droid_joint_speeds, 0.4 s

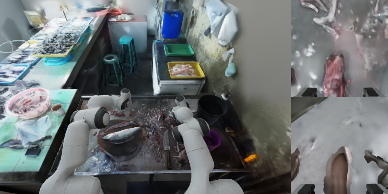R joints 14 79 -27 -61 3 153 105, 797 -395 20, 30 -36 -88, -78 -63 -1, 59. L joints 1 58 -16 -81 20 136 108, 700 186 68, -1 1 -100, -99 -11 0, 53. Camera -86 -12 1129, 68 2 -73, 4 -100 1

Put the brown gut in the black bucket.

[-0.01, 0.02, 0.00, 0.02, 0.00, 0.00, 0.00, 0.25, 0.00, 0.00, 0.00, 0.00, 0.00, 0.00, 0.00, 0.29]
